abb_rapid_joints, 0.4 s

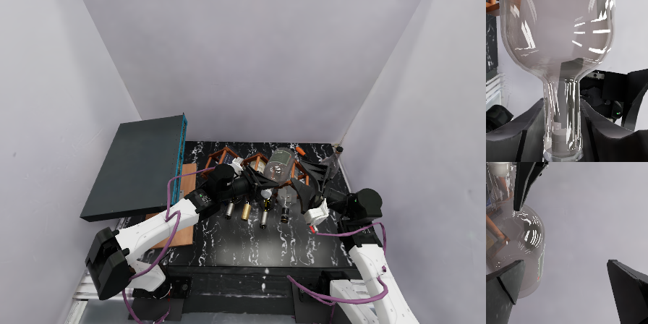R joints 2 49 42 19 -62 -76, 273 -156 380, 42 90 8, 0 -9 100, 88. L joints -45 83 66 6 19 -92, 261 -81 323, 43 -88 -19, 18 -12 98, 30. Camera -83 27 875, 63 -1 -78, 2 -100 3
T_ROB_R: MoveAbsJ [2.1,48.7,41.5,19.4,-62.2,-75.5], vmax, fine, tool0;
T_ROB_R: g_MoveTo 88.0;
T_ROB_L: MoveAbsJ [-44.8,83.2,66.0,5.5,18.7,-91.8], vmax, fine, tool0;
T_ROB_L: g_MoveTo 30.4;

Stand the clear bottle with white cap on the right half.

T_ROB_R: MoveAbsJ [2.1,50.6,41.0,10.0,-60.9,-76.8], vmax, fine, tool0;
T_ROB_L: MoveAbsJ [-44.7,83.8,66.7,12.0,18.6,-91.9], vmax, fine, tool0;
T_ROB_L: g_MoveTo 13.3;
